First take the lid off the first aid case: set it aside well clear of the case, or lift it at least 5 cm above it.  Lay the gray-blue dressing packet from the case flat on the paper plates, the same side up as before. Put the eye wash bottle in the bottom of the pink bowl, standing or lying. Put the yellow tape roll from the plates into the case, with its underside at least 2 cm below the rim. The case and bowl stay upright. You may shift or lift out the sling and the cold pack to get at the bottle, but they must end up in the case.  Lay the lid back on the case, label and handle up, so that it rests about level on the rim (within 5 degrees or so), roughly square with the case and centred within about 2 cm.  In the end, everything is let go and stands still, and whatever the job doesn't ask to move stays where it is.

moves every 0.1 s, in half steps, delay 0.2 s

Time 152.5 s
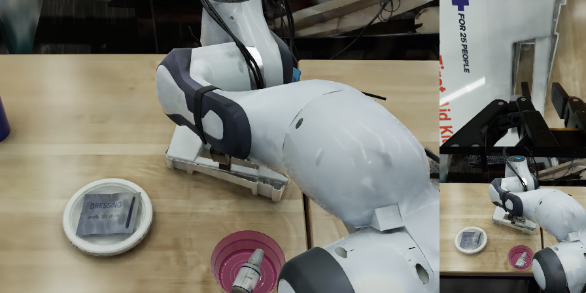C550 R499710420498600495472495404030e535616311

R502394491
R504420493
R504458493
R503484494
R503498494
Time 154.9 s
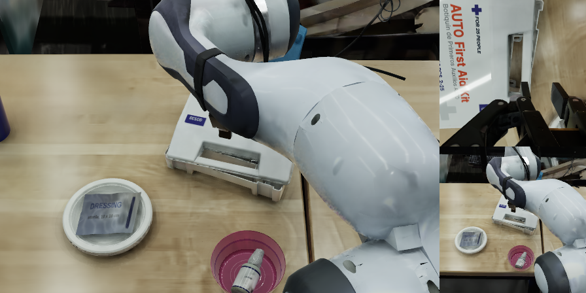C550 R499689420498600495472495404030e535615308

hold
hold
hold
hold
hold
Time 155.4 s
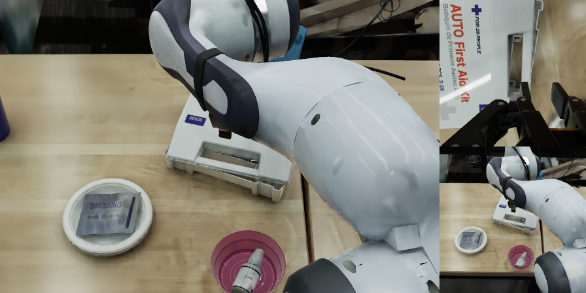C550 R499689419498600495472495404030e535615308

done
